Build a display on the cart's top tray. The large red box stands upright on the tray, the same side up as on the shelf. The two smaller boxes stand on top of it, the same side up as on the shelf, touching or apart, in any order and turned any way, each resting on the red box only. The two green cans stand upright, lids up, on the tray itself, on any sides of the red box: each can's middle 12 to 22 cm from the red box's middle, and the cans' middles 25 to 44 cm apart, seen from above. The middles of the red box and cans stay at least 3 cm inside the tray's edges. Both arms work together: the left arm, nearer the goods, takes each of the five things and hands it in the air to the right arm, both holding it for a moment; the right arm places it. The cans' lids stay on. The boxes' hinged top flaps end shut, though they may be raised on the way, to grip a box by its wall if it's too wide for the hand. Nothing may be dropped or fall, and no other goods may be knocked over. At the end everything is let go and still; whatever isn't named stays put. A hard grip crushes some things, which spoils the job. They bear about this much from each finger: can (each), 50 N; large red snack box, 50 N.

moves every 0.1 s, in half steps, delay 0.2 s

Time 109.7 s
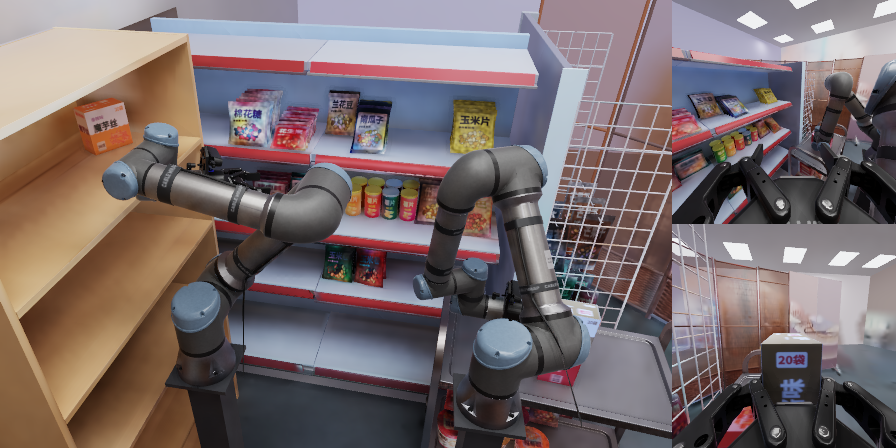C532 R671758521596500472472499404067 L458657547590519540540500408088

R500508500
R500508500
R500508500
R500508500
R500508500
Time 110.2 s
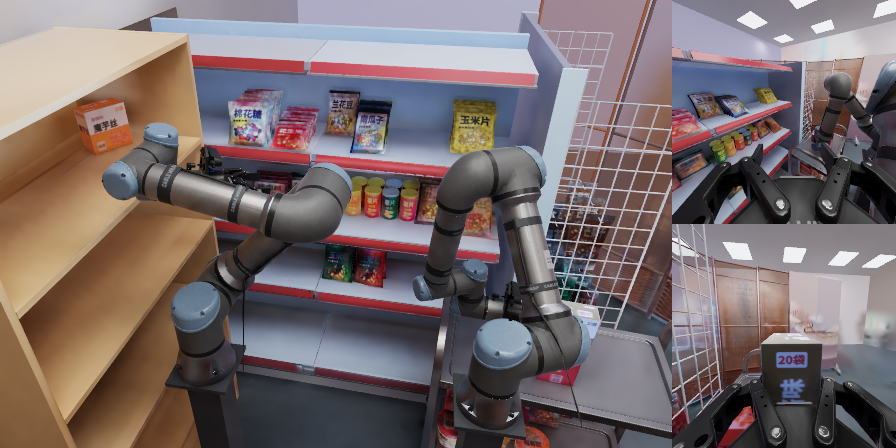C532 R671759521596500472472499404067 L458657547590519540540500408088

R500508500
R500508500
R500500500
hold
hold
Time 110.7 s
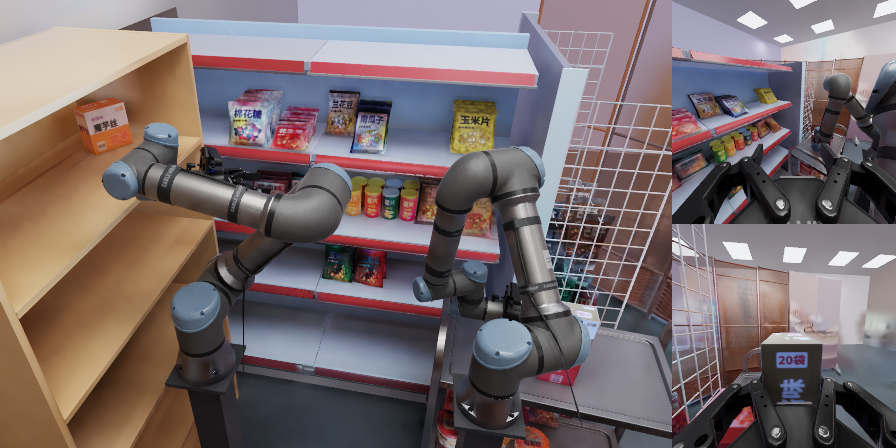C532 R671760521596500472472499404067 L458657547590519540540500408088

R498496500
R498496500
R500496500500500500515
R500496500500500500515
R500498500500500500515
R500498500500500500515
R500500500500500500514
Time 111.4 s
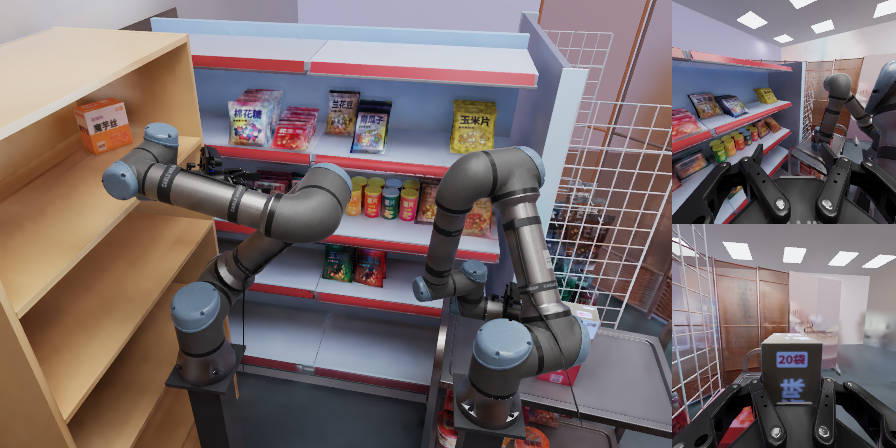C532 R671760521596500472472499404067 L458657547590519540540500408088

hold
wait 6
R490496503
R478492505
R468486510
R463482512
